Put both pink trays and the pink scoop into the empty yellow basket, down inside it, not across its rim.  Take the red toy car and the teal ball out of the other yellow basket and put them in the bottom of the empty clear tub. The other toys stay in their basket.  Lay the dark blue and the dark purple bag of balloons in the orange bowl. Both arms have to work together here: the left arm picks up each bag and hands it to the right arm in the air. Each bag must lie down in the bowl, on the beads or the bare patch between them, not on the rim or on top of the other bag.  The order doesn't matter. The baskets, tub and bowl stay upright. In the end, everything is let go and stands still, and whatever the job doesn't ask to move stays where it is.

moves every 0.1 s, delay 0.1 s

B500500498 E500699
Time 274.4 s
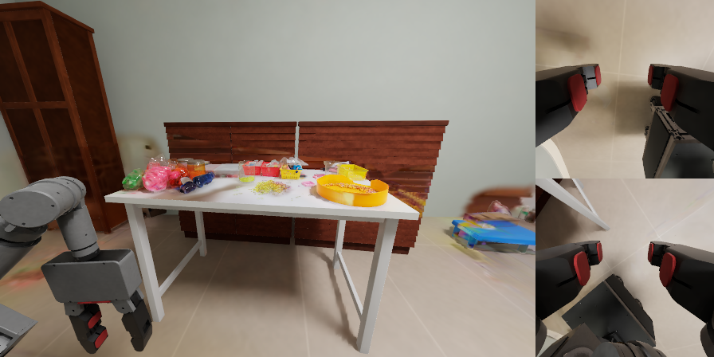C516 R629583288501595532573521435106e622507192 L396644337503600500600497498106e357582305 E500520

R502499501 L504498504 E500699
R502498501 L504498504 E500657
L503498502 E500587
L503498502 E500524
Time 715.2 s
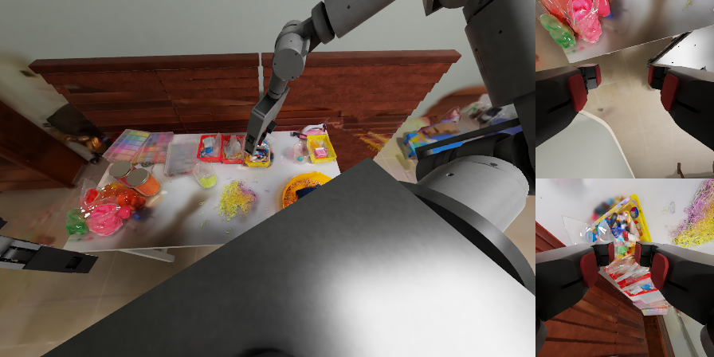C558 R483648384473595515452500413060e563502346 L371618265499600499597500477106e345552224 E468558

R500503500
R500502500500500500495
R500502500500500500516
R500502499500500500493
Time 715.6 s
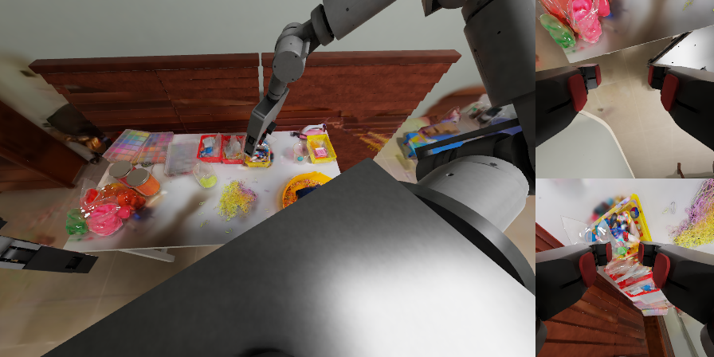C558 R483649384473595515451500413064e563502346 L371618265499600499597500477106e345552224 E468558

R500502499
R499502500500500500518
R499502500500500500493
R500503500500500500514
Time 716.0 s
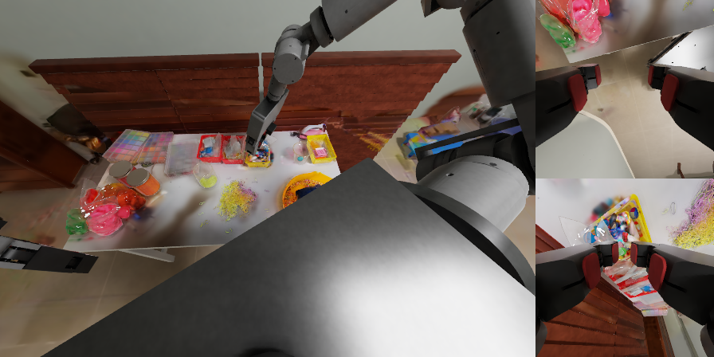C558 R483650383473595515452500412049e563502346 L371618265499600499597500477106e345552224 E468558

R500503500
R500502500
R500502500500500500516
R500502500500500500491
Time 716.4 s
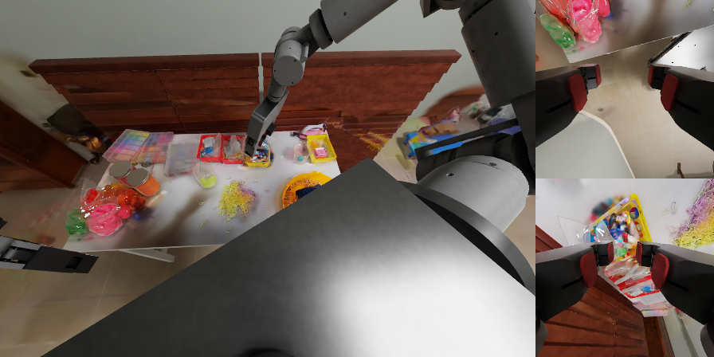C558 R483651384473595515452500413054e562503346 L371618265499600499597500477106e345552224 E468558

R500502499
R500502499500500500519
R500502500500500500494
R500502500500500500514
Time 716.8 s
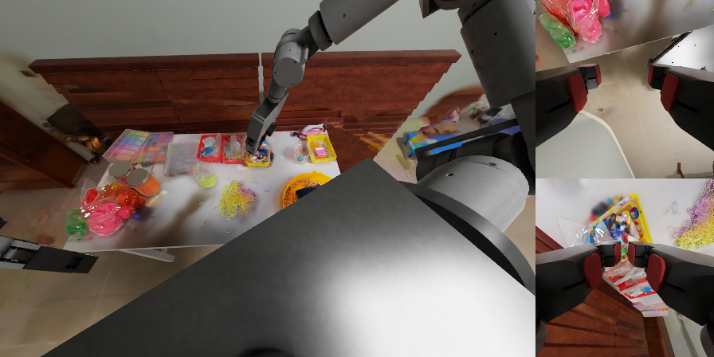C558 R483651384473595515452500413039e562503346 L371618265499600499597500477106e345552224 E468558

R500503500500500500495
R500503500
R500502500500500500519
R499502500500500500491
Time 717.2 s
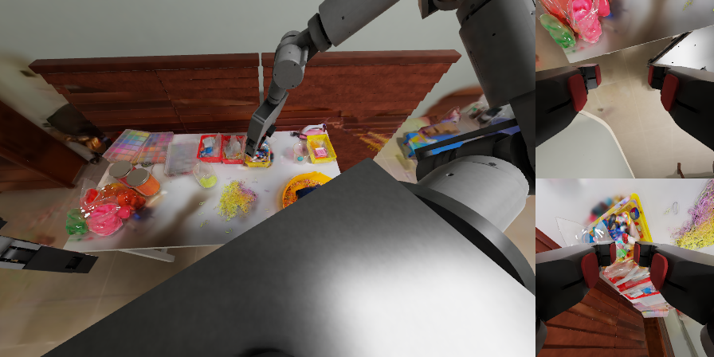C558 R483652384473595515452500413042e561503346 L371618265499600499597500477106e345552224 E468558

R499502500500500500505
R500503499500500500515
R500503499500500500494
R500502500500500500507
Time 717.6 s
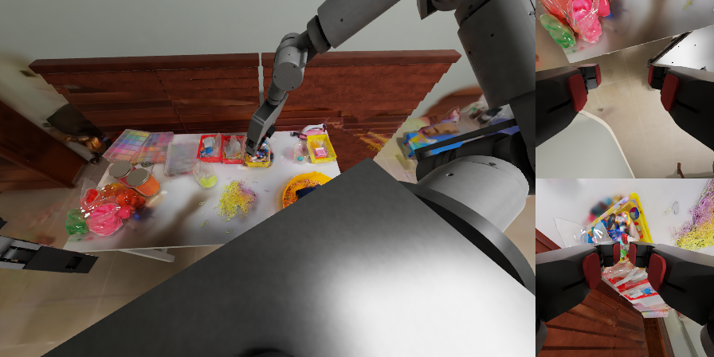C558 R483653384473595515452500412028e561504346 L371618265499600499597500477106e345552224 E468558

R500502500500500500511
R500502500500500500494
R500502500
R500502500500500500524
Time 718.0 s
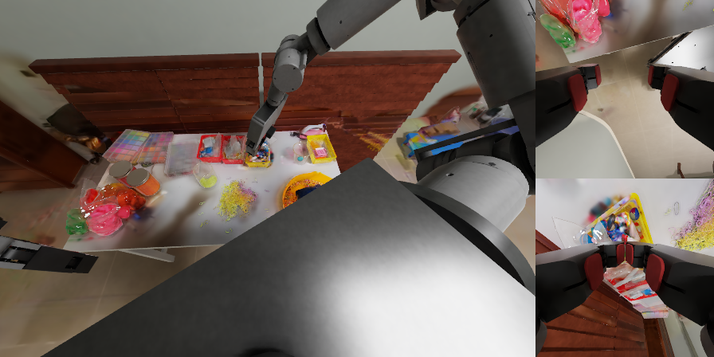C558 R483654384473595515452500412011e560504346 L371618265499600499597500477106e345552224 E468558

R500501500500500500495
hold
R500500500500500500516
hold
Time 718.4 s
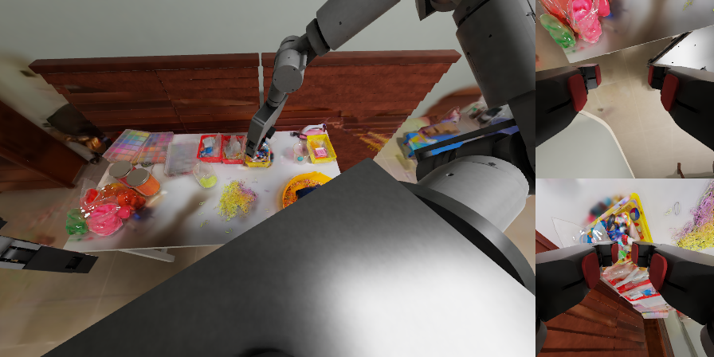C558 R483654384473595515452500412037e560504346 L371618265499600499597500477106e345552224 E468558

hold
R500500500500500500515
R500500500500500500510
hold
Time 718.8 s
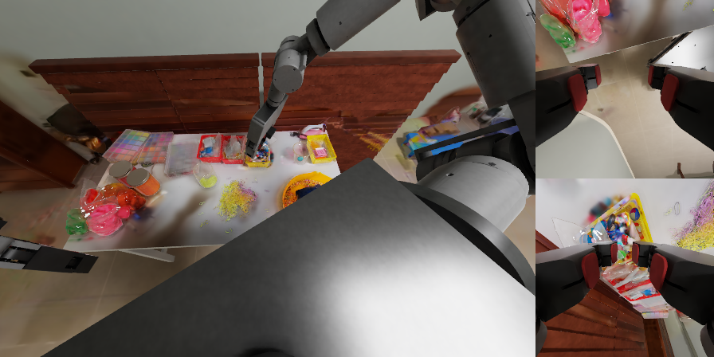C558 R483654384473595515452500412030e560504346 L371618265499600499597500477106e345552224 E468558

R500500500500500500509
R500500500500500500511
hold
R500500500500500500507
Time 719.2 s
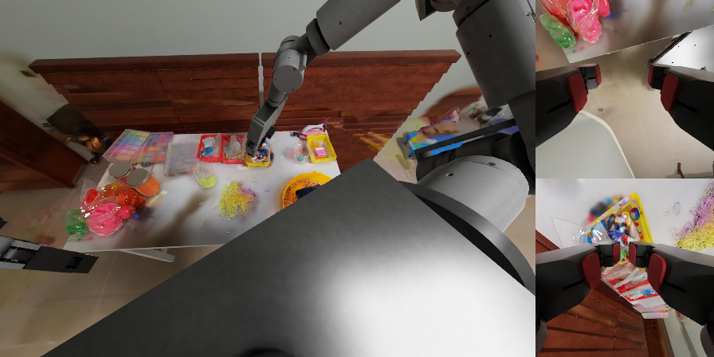C558 R483654384473595515452500412021e560504346 L371618265499600499597500477106e345552224 E468558

R500500500500500500521
hold
hold
R500500500500500500518
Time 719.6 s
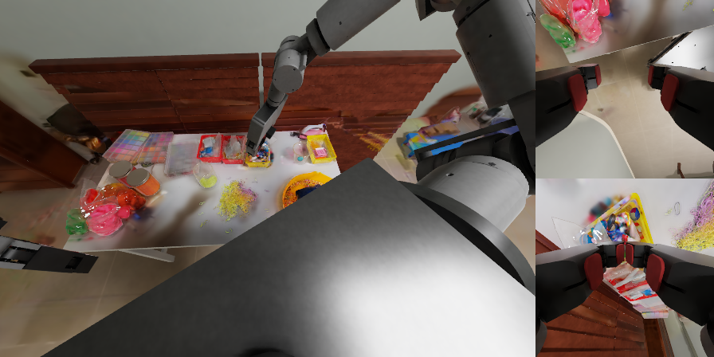C558 R483654384473595515452500412025e560504346 L371618265499600499597500477106e345552224 E468558

hold
hold
R500500500500500500514
hold
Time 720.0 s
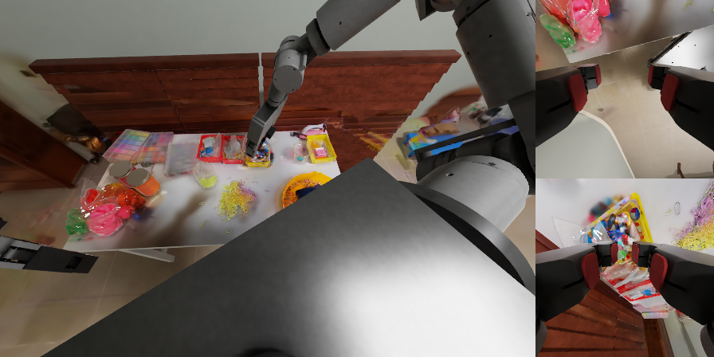C558 R483654384473595515452500412037e560504346 L371618265499600499597500477106e345552224 E468558

hold
R500500500500500500511
R500500500500500500509
hold
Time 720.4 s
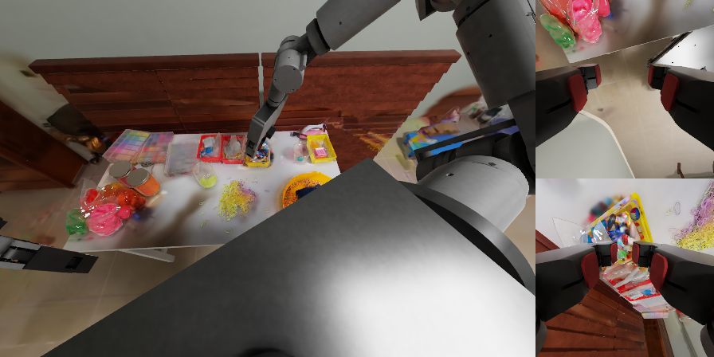C558 R483654384473595515452500412032e560504346 L371618265499600499597500477106e345552224 E468558

R500500500500500500508
R500500500500500500516
hold
R500500500500500500506
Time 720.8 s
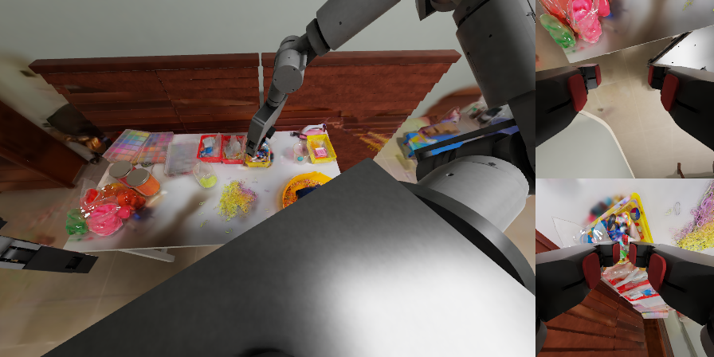C558 R483654384473595515452500412020e560504346 L371618265499600499597500477106e345552224 E468558

R500500500500500500524
hold
hold
R500500500500500500518
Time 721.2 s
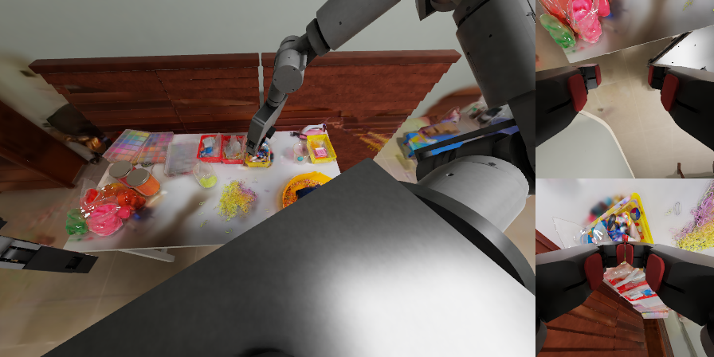C558 R483654384473595515452500412025e560504346 L371618265499600499597500477106e345552224 E468558

hold
hold
R500500500500500500519
hold
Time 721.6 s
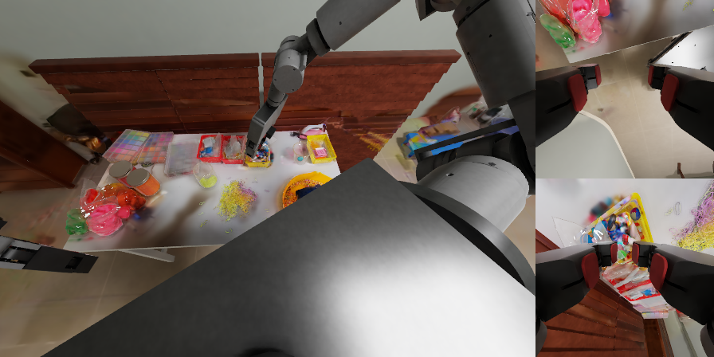C558 R483654384473595515452500412037e560504346 L371618265499600499597500477106e345552224 E468558

hold
R500500500500500500520
R500500500500500500495
hold
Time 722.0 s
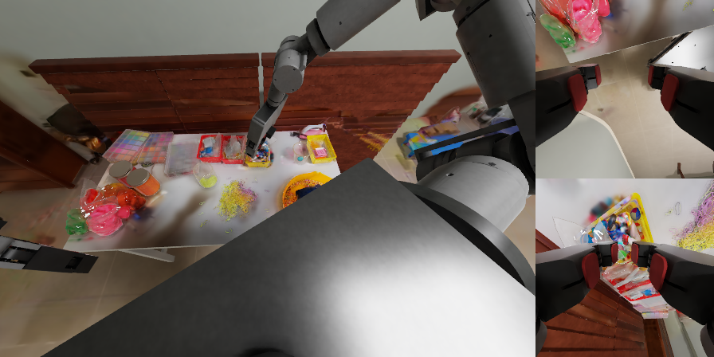C558 R483654384473595515452500412023e560504346 L371618265499600499597500477106e345552224 E468558

R499500500500500500518
hold
hold
R500500500500500500515
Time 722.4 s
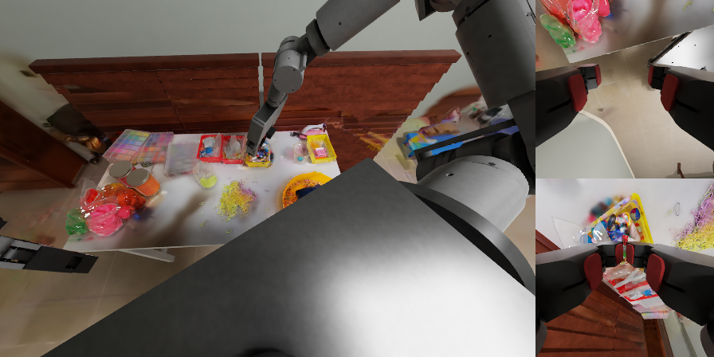C558 R483655384473595515452500412024e560504346 L371618265499600499597500477106e345552224 E468558

R500500500500500500509
hold
R500500500500500500511
R500499500500500500510
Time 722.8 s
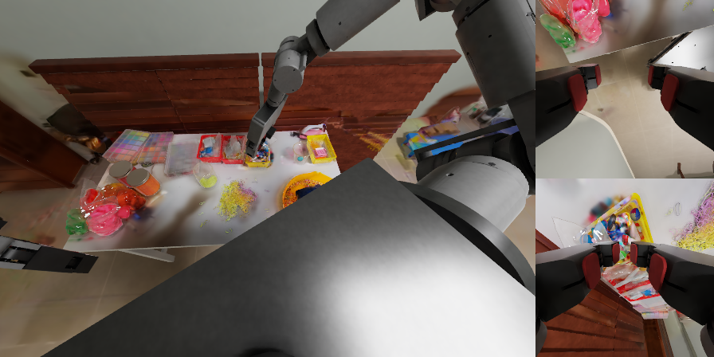C558 R483655384473595515452500412035e560504346 L371618265499600499597500477106e345552224 E468558

hold
R500500500500500500511
R500501500500500500508
hold
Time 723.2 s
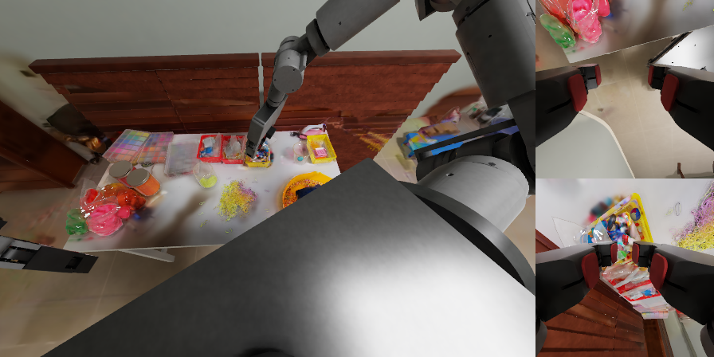C558 R483655384473595515452500412032e560504346 L371618265499600499597500477106e345552224 E468558

R500499500500500500506
R500500500500500500515
hold
hold
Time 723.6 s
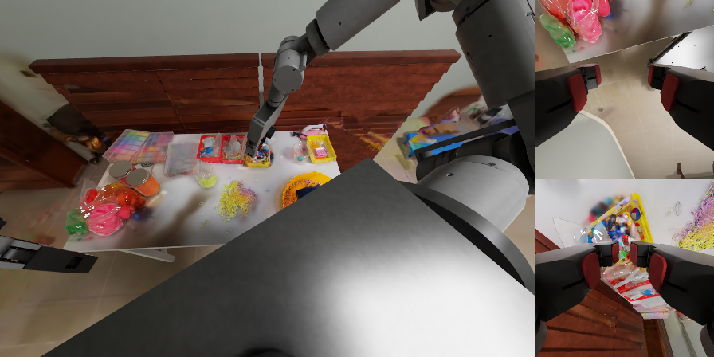C558 R483655384473595515452501412021e560504346 L371618265499600499597500477106e345552224 E468558

R500499500500500500525
hold
hold
R500500500500500500518
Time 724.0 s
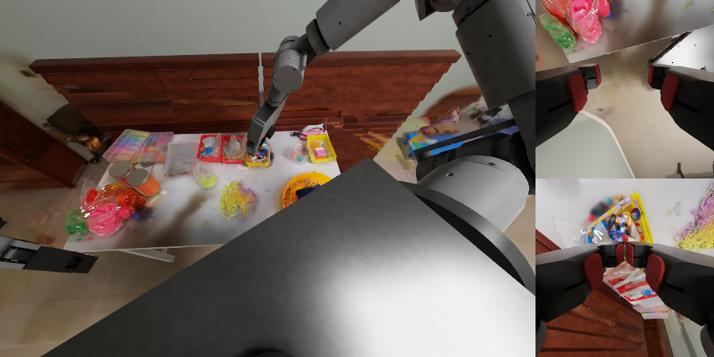C558 R483654384473595515452501412025e560504346 L371618265499600499597500477106e345552224 E468558

hold
hold
R500500500500500500517
hold
